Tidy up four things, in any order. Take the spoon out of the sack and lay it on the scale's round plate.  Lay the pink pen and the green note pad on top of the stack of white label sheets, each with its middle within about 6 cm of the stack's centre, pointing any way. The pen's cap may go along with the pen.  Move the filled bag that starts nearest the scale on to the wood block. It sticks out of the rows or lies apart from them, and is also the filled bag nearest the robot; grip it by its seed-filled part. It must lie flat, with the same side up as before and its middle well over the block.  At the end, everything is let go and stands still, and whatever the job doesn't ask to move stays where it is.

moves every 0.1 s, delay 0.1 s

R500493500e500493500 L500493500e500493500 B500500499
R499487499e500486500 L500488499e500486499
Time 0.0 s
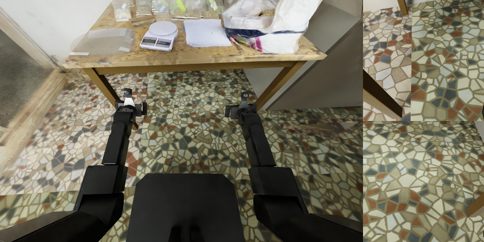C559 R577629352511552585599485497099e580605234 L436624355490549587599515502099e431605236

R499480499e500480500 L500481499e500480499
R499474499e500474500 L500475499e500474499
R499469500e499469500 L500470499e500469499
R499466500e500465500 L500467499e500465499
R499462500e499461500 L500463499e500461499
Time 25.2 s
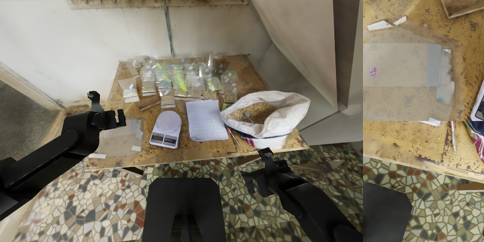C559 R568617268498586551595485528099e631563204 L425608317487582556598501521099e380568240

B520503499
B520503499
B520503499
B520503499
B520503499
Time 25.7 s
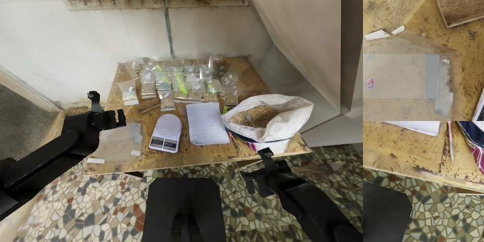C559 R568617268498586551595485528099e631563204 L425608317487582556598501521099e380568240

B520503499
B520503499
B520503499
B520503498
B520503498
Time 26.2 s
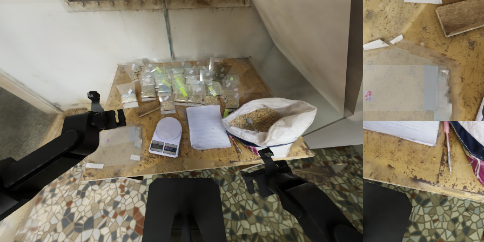C559 R568617268498586551595485528099e631563204 L425608317487582556598501521099e380568240

B520503499
B520503499
B520503499
B520504499
B521504499
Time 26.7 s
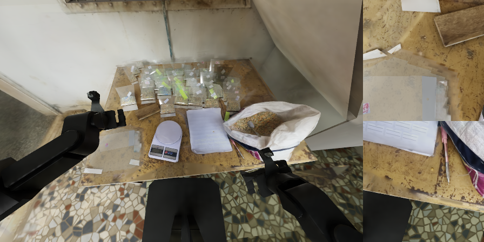C559 R568617268498586551595485528099e631563204 L425608317487582556598501521099e380568240

B521504499
B521503499
B520503498
B515502499
B510502499
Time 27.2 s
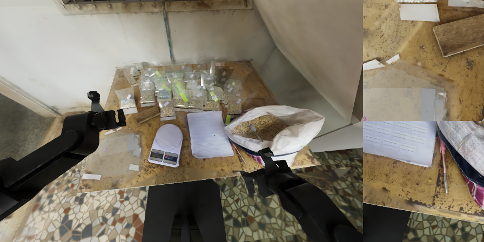C559 R568617268498586551595485528099e631563203 L425608317487582556598501521099e380568239

B505501499
hold
hold
hold
R504504499501500501460 L507503506499501499500
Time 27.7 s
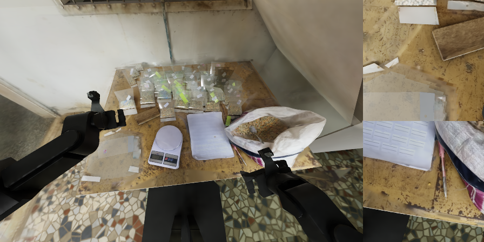C559 R568617268498586551595485528099e632563203 L425608317487582556598501521099e380568241

R507509499503499502460 L514506512497501499500
R517519495505499502460 L529513524495501498500
R524527494506499503460 L544520534494503497500
R531534492506499502476 L553525540492504496500
R534536494508499503491 L551526542490503498500
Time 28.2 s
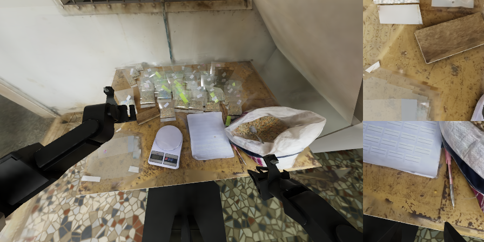C559 R570622267486579560595493531029e635556202 L435613326491586549598501518099e388573253

R535538493508499503500 L551526544490502498500
R537539492507499502500 L553526544490503498500
R537538493507499502500 L553528541489503498500e551502552
R538538493508499502500 L553528541489502498500e553497551
R532537500505500501500 L550525543491503500500
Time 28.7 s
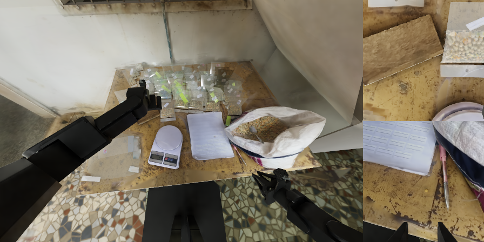C559 R580636265472563572593500536024e636551200 L459624346496594534599500512099e410578277

R525537508502502499500 L551526541490503499500
R510526520503503500500 L536531528492501499500
R501522518 L520534519495499500500
R498517510 L506531507496499500500
R498512507 L502525502497498500500
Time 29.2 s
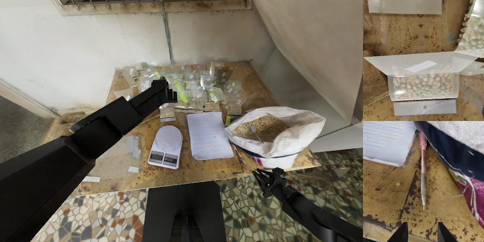C559 R587648271472560575594500535024e634558201 L475636362498597525600500507099e431576292

R499508503 L507513500
R499505501 L512506497
R499504499 L513501497
R498504499 L513501497
R498504499 L513501497
R499504499 L513501497
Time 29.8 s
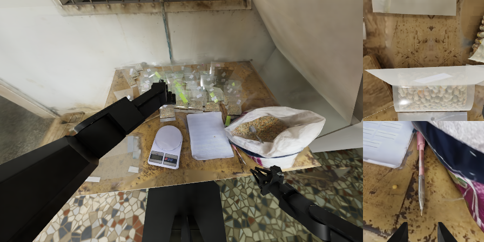C559 R587650272472560575594499535024e633560202 L474641363497597524600501509099e433576292

R499502499 L510501497
L505502498
L501502498
L501501498
hold
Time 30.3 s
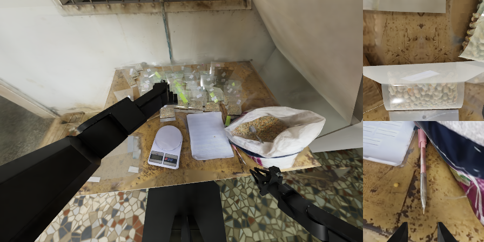C559 R586651272472560575594500535024e632561202 L476641363498597524600500508099e434577292

hold
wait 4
R499502504 L500506502
R498504508 L501514504
R497506513 L500521503
R496507514 L497523503
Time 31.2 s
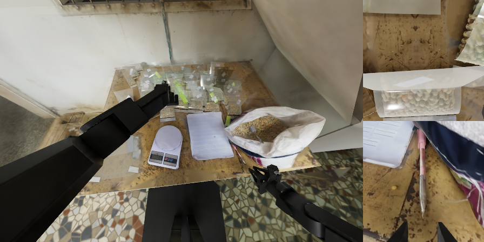C559 R586652274473560575594500535024e631563203 L478645364500597525600499507099e437577292

R495509515 L494523503
R494509516 L494522503
R496508515 L495516502
R497507513 L497511501
R499506508 L499508501
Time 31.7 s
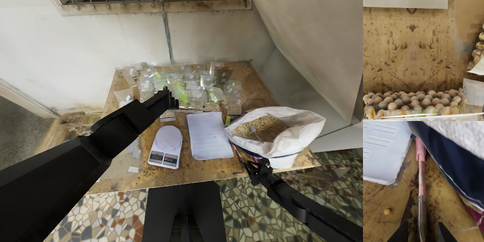C559 R583656281473560575594500535024e628569206 L478655364499597524600499508099e442578293

R498506505 L500507500
R499505501 L501506500
R500505500 L501506501
R501503499 L499503501
R501502499
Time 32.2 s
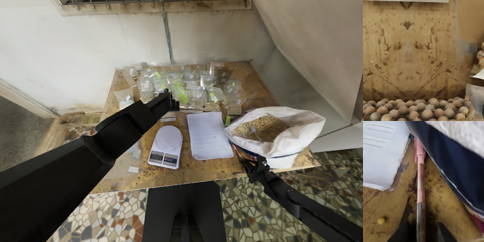C559 R583658283472560575594499535024e627571207 L479659364499597524600499508099e445578293

R501502499 L498497502
R501502499 L498497503
R501502499 L498496504
R501502499 L498498502
R501502499 L498498501
R501502499 L498498502
R501502499 L499498502
R501502499 L499498501
R501502499 L499498501
R501502499 L499498502
R501502499 L499498502
R501502499 L499498501
R501502499
R501502499
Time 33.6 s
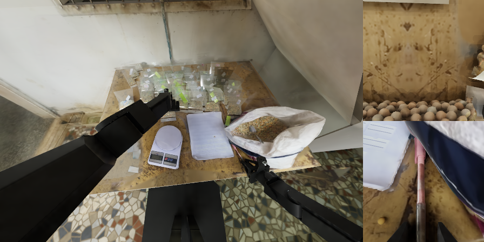C559 R583658284472559576594499535024e627571207 L478658364499597523600500508099e446578293

R501502499
R501502499499500500476 L499500499499500500460
R501502499499500499476 L499500499499500500460
R505502500499501498489 L499500500500500500460
R505502500 L499500500500500500460
R505502500 L499500499500500500460
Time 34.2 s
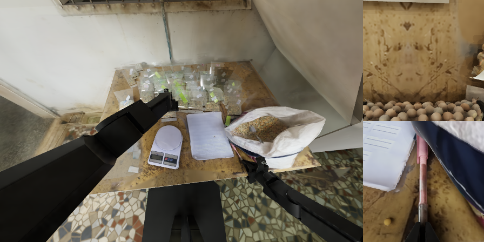C559 R581658283471559575593500536004e627572207 L479658364499597523600499508086e445578293

R505502500
R505502500
R505502500
R505502500
R505502500
R505502500
R505502500
R505502500
R505502500
R505502500
R505502500
R505502500
R505502500
R505502500
R508499493 L500492501
R511497487 L500485501
R516495474 L500476502
R519495463 L500472502
R506486466 L494469501502500501490
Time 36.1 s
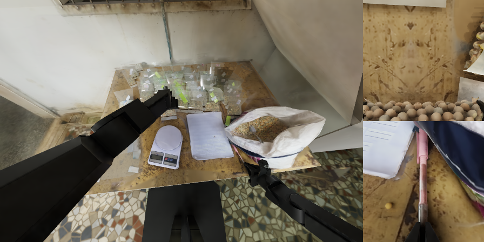C559 R584658278472559576594500535004e627570205 L478652364499598522599499510086e442578293

R489478476 L489469499501498501490
R463472499 L473479497502494501490
R449471521503499503497 L461490495502490501490
R441476545505499505497 L454499489500488501490
R435483552504499506497 L452503487499487500490
